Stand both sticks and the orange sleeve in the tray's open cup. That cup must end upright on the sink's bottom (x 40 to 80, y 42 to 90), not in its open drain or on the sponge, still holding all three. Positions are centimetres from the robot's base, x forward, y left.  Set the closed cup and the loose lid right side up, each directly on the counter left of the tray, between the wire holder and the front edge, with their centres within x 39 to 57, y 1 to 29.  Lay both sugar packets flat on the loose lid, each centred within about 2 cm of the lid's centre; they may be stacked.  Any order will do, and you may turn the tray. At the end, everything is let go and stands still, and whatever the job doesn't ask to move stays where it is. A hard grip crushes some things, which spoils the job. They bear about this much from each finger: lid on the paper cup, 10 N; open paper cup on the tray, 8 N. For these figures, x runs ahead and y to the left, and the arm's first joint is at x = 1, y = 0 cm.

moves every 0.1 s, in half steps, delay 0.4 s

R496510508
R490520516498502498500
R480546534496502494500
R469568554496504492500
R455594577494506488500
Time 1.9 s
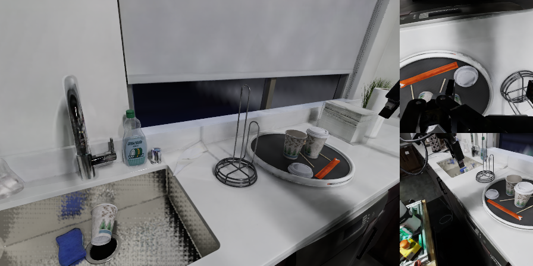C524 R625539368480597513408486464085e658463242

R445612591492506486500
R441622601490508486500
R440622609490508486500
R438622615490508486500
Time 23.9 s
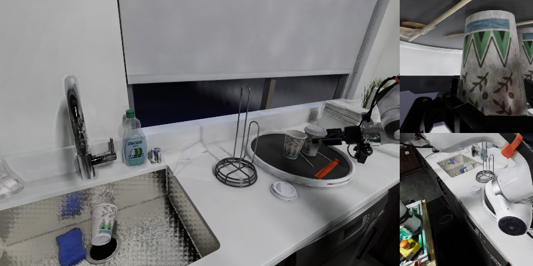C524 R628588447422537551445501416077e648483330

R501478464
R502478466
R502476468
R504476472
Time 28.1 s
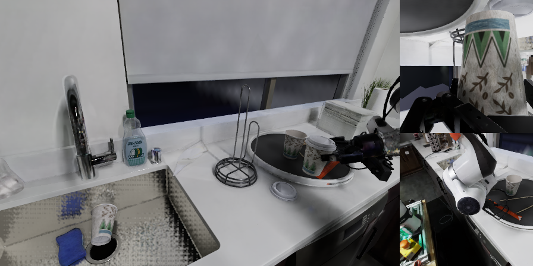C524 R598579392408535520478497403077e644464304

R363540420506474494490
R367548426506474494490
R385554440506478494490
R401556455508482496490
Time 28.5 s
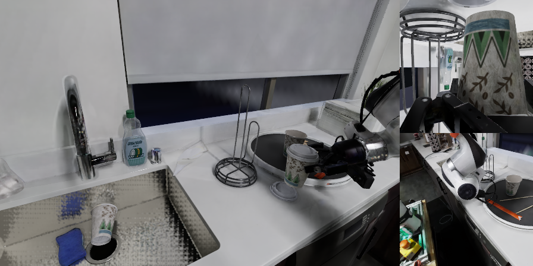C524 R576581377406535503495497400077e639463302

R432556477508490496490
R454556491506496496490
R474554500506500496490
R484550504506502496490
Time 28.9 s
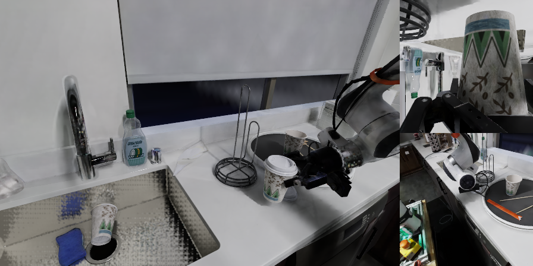C524 R556586365407535489511497401077e633465304

R490540506506504496490
R490532504506504496490
R492522504506504496490
R492516502508502496490
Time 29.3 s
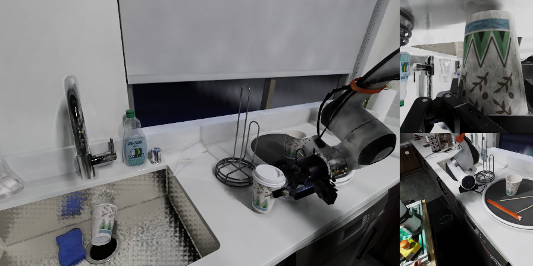C524 R549592362408535485516497401077e629468310

R492514502508502494514
R494512502506502494508
R494512500506502494508
R494514500506502494500
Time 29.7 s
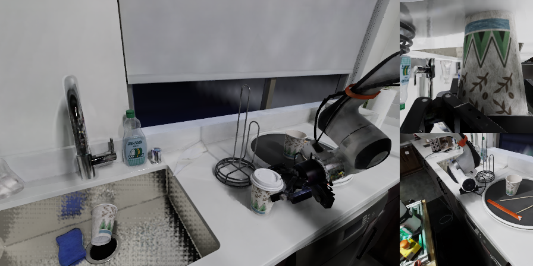C524 R549595362407535485515497401077e628470313

R504508496504502496500
R514500494
R542488495
R564476497
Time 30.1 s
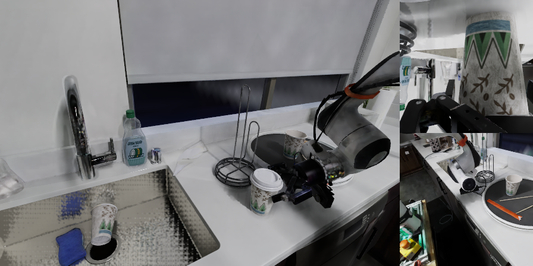C524 R549596363408536486515498401085e628470313

R588452503
R602422505
R594402501
R580394495
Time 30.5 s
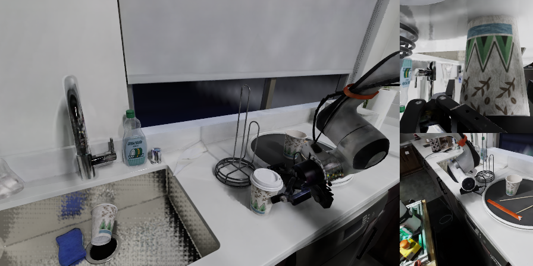C524 R549597363408537486514499401085e628470312

R552416483
R530442476
R518466470494498502500
R514478470494498502500
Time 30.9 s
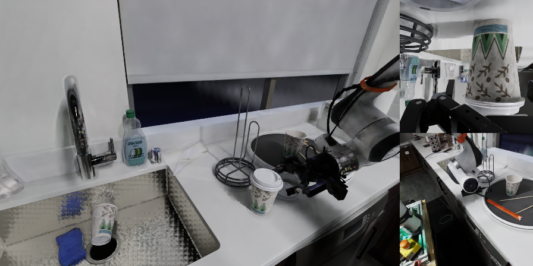C524 R561591368409539488514502401085e633467309

R514484472494498502500
R512482474494498502500
R512482480
R510484488
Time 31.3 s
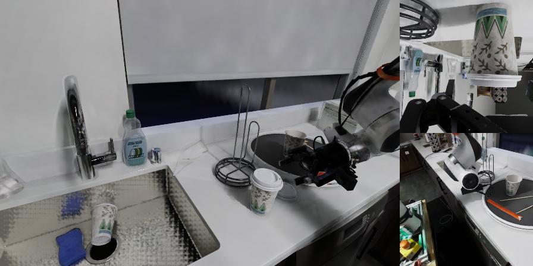C524 R565584368408539489513502401085e635464303

R508488496
R504494498
hold
hold
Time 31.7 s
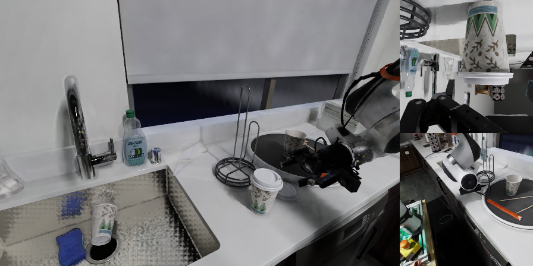C524 R565583365408538487514500401085e636463301

R498504502
R498504504
R498504504
R498504504
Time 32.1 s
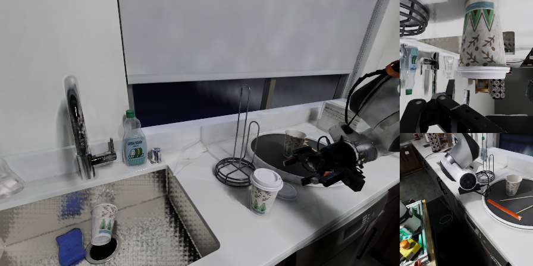C524 R566581365408537487514500401085e636462300

R498504504
R498504504
R498504504
R498504504
R498504504
R498504504
R498504504
R498502504
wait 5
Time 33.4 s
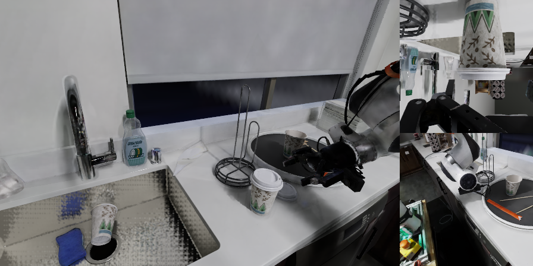C524 R566582365408537487514500401085e636463300

hold
R512500506500502500500
R522498514500504498500
R554496533500510496500
R583492551500514494500
R615488570500522492500
R633484582498526492500
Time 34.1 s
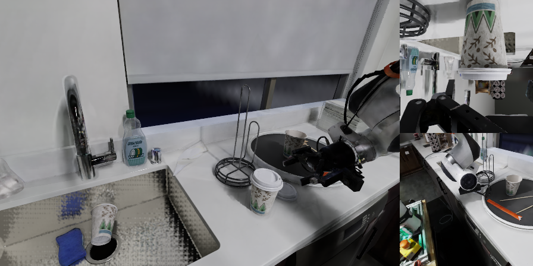C524 R567582365408537487514500401085e636463300

R641480586498528492500
R641478586498526492500
R639478586498526492500
R637480586496526492500
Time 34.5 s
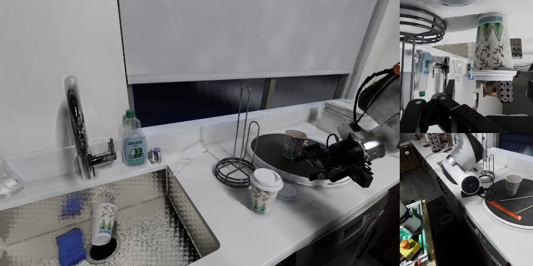C524 R578582373409541494507500400085e639463301

R633484588496526492500
R631488590496526492500
R609492596496526494500
R589496605496524494500
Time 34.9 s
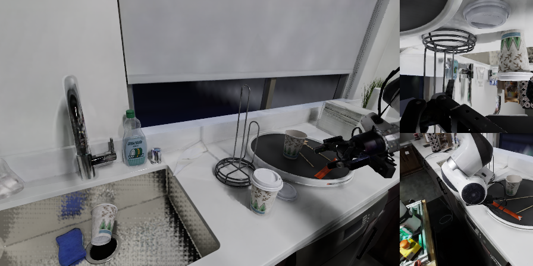C524 R600580387411545507492501400085e644463301

R554502617494524494500
R528506632494526494500
R502512638496528494500
R486518636496526494500
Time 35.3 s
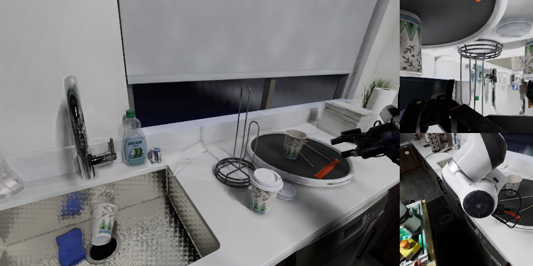C524 R620577400415549519479502402085e647464303

R472528618496522496500
R465536600498518496500
R467542574498514498500
R469544556498512498500
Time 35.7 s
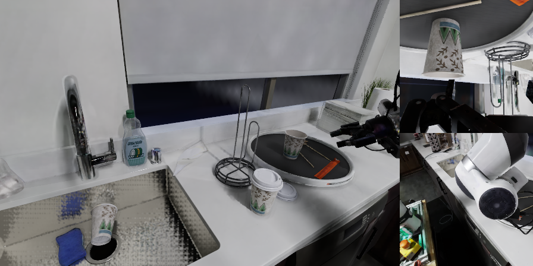C524 R625576417419551528468501405085e647467310

R479536540498510498500
R484528530500510498500
R492516524500508498500
R498506518500508498500
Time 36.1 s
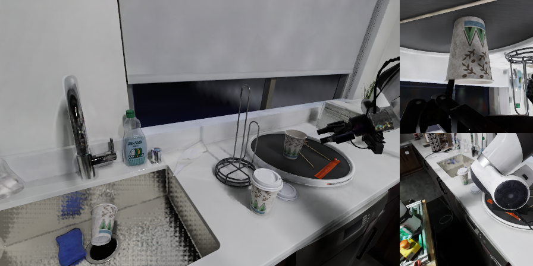C524 R619580429421552532463500407085e644472317

R502502516502508498500
R502500516502508498500
R502502514502508498500
R502502514500508498500
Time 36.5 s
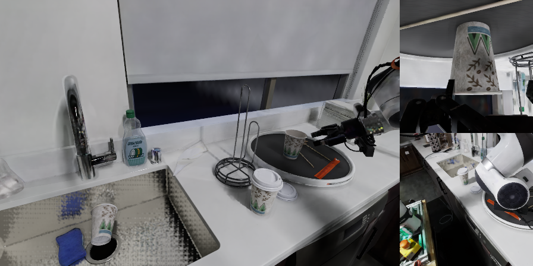C524 R616585431421552532462499407085e643475321

R500502510
R500502506
hold
hold
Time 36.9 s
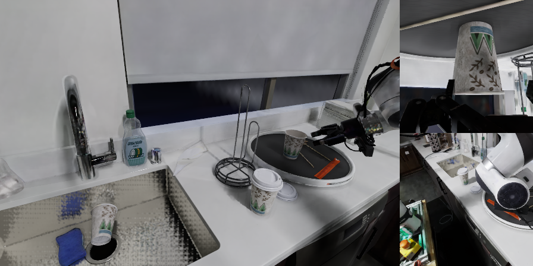C524 R617584432422552533461499408085e643475321

hold
hold
R492504506
R486510512
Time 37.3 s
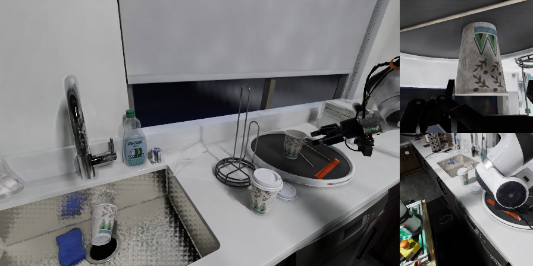C524 R617585433423553535459500409085e643475321

R472520526
R461528539
R457534543
R457536543
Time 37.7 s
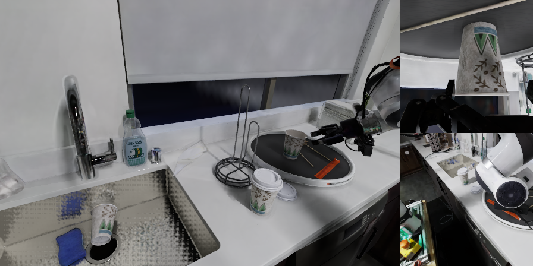C524 R616585434423553535459500409085e643475322

R461532537
R466528530
R472522518
R474518510
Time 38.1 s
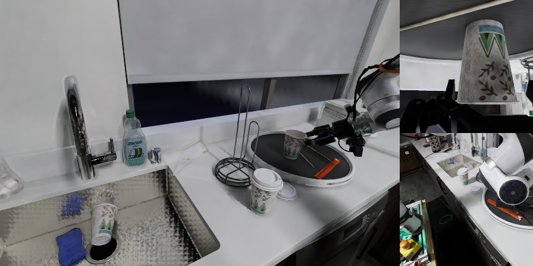C524 R611588437423553535458499409085e641478325

R480514504
R484510500
R492504500
hold
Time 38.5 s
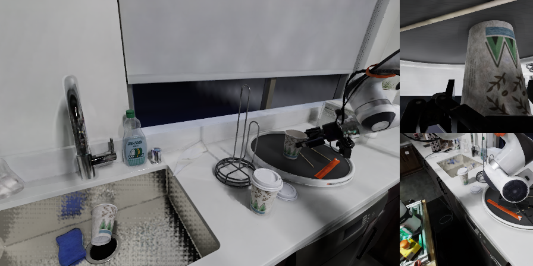C524 R605592441423553535459499409085e639481328

hold
hold
R502498502504498498494
R502498500504498498494
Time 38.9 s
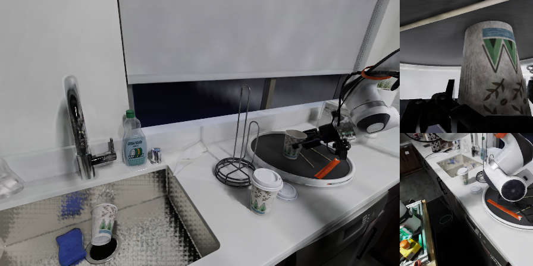C524 R602594441423553534458498409085e638482329

hold
R500500500
R500490500
R500482500
R500462498
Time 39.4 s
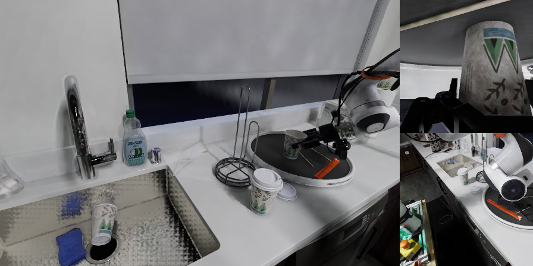C524 R602594441423553535459499409079e638482329

R502444494
R506422484
R508408472
R511414462
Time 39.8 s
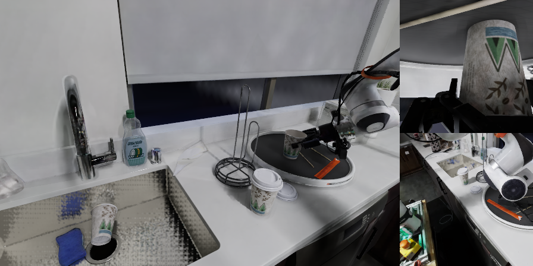C524 R602593442423553535459500409079e638482329

R513426454494500500500
R511454454492500500500
R507476458492498500500
R505492462492498500500
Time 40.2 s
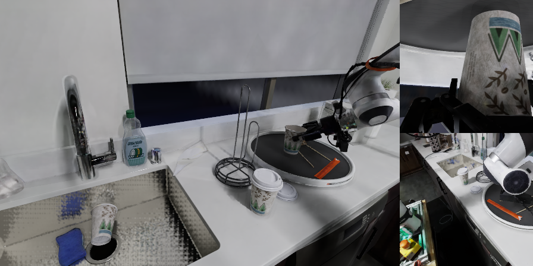C524 R602584443423552536459503409079e639479326

R504498466492498500500
R504498468492498500500
R504494472492498500500
R502492476494498500500
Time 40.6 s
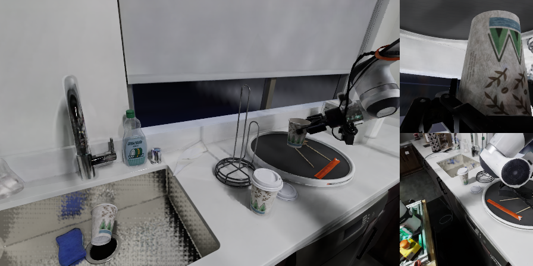C524 R603577442423552537458503409079e639475321

R500490482
R498492488
R498496494
hold
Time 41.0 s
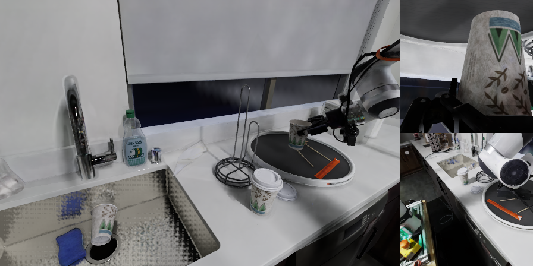C524 R604578439423553536458501409079e639474320

hold
R500504502
R500502504
R500502504
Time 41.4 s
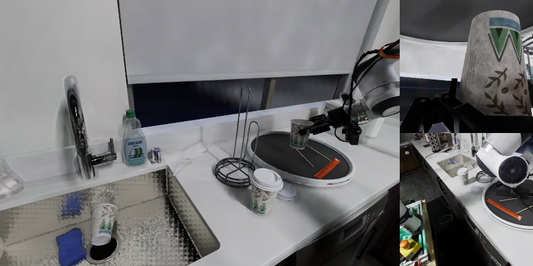C524 R604576437423553535459500409079e639473318

R500502504
R500502504
R500502504
R500502504
R500502504
R500502504
R500502504
R500502504
R500502504
R500502504
R490496494500494500500
R482488484500490500500
R461472459500478498500
R443454437500470498500
R421432409500460496500
R406416389500452496500
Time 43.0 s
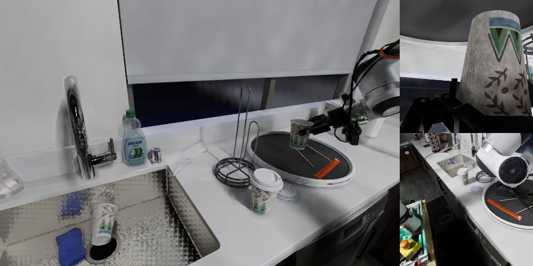C524 R603576436422553533460500408079e639472318

R398414371500448496500
R396420359500446496500
R396436351500444496500
R396450347500444498500
